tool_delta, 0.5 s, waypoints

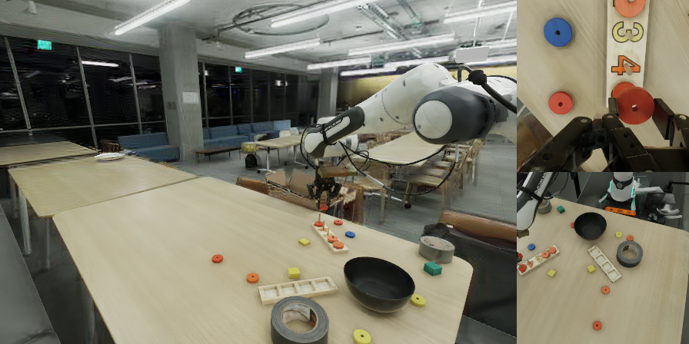R 254 396 935, 1 100 0, -99 1 -17, 36. Camera 508, 0 26 96, 100 1 0

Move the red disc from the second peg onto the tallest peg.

R478503530500500500484
